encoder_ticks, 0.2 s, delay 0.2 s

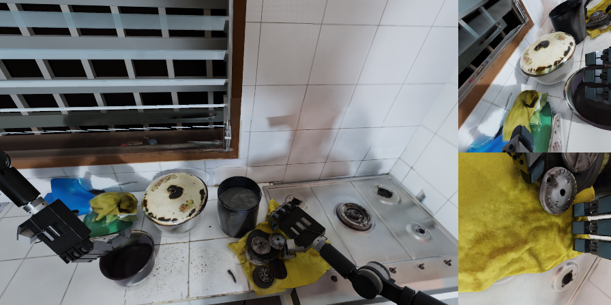R joints 110 -46 -138 -73 66 -19 -35, 499 -215 38, 6 -13 -99, -100 6 -7, 83, tips -112 -51 140, -136 -145 138, -112 -166 138, -87 -185 131. L joints -90 -36 -128 100 -93 -136 -33, 457 443 220, 92 0 -39, -12 -95 -28, 114, tips -112 41 144, -162 176 129, -136 196 130, -109 216 121. Torso joints 137. Base. Camera 39 2 823, 79 0 -61, 1 -100 1
3300,1528,481,1219,2803,1835,1645,83,-112,-51,140,-136,-145,138,-112,-166,138,-87,-185,131,1029,1636,588,3186,985,506,1668,114,-112,41,144,-162,176,129,-136,196,130,-109,216,121,137,0,0,2048

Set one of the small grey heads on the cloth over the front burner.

3301,1526,481,1219,2803,1835,1645,59,-110,-55,138,-130,-137,135,-95,-144,137,-71,-164,130,1029,1636,588,3186,985,506,1668,114,-112,41,144,-162,175,129,-135,196,130,-110,216,121,137,0,0,2048
